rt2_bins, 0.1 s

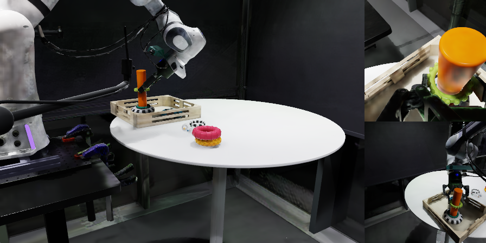R 506 255 115, -59 47 -66, 62 78 -1, 66. Camera -48 -1037 359, 49 83 -27, 86 -50 0

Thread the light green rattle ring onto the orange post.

0 128 128 125 128 128 128 180
